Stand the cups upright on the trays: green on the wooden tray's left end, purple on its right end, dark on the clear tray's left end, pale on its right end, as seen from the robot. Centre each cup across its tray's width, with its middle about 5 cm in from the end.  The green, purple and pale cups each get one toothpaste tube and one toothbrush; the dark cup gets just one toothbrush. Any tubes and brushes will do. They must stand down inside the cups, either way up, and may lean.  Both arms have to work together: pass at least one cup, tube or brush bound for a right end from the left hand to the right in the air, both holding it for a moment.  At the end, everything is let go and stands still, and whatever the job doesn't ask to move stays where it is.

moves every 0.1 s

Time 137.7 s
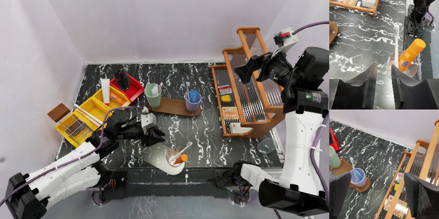C560 R567610365456518588590500544090 L492662316595527515520485403020

L453497562491476515500
L453504567491474515500
L453504569491473514500
L453502570492472514505
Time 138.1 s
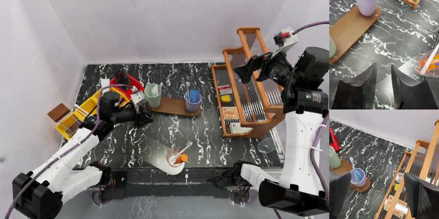C560 R567610365456518588590500544090 L478663339583541539549482414020

L452500572493471514505
L451499573493470513506
L449499573492469513500
L448499573492468513505
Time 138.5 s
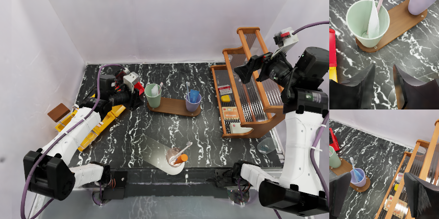C560 R567610365456518588590500544090 L464664362562553557573485434026

L448499572492468513500
L447499571492467513500
L445500569492466513500
L445499569492466512500
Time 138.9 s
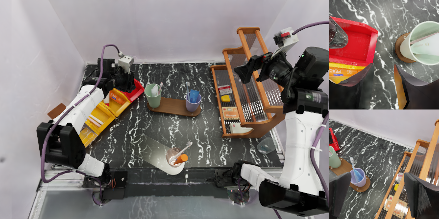C560 R567610365456518588590500544090 L450664386536564568591493459029

L446498567493467512500
L452499563495470510500
L456502558496473509500
L468511544497480506500
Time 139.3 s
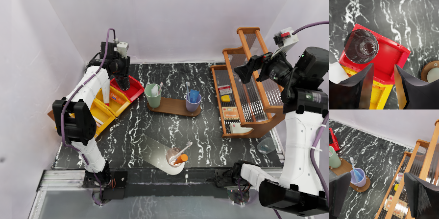C560 R567610365456518588590500544090 L439665408511568573598502482029

L478517535497486504500
L487521518497492502500
L493518510497495501500
L495507505499496500500
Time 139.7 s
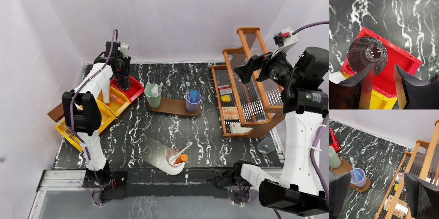C560 R567610365456518588590500544090 L436673413505572570599505488029

L495499504501497500500
L496497504501497500500
L496497504501497499500
L496498503
L496498503
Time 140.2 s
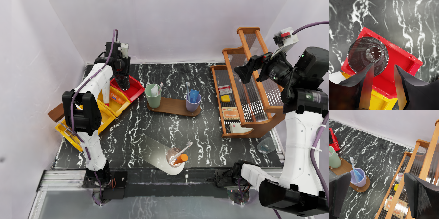C560 R567610365456518588590500544090 L436674413504571570599505489029

L497498503
L497498503
L497497503
L497496503
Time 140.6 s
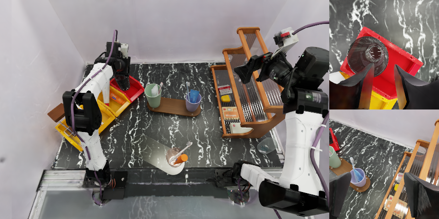C560 R567610365456518588590500544090 L436674414503572570599505491029

L498495502
L498496501
L499498500
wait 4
L504505503501501500500
L508510506502501500500
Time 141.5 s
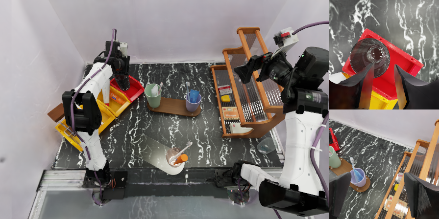C560 R567610365456518588590500544090 L435673415503570571600505491029

L510521509
L512533510500502501500
L510543508498502501500
L509547506496502501500
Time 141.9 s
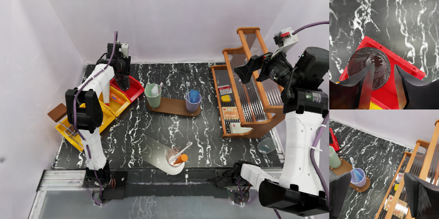C560 R567610365456518588590500544090 L436678419502569573600505492029

L505539503496501501500
L502528503
L501519500
L502514498
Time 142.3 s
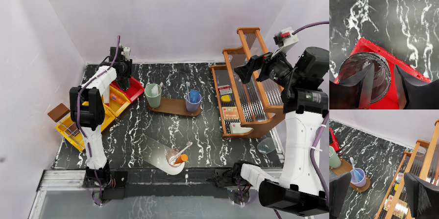C560 R567610365456518588590500544090 L436684421502569572600505492029

L505513496
L505514495
L505515494497501500500
L503513494497501500500
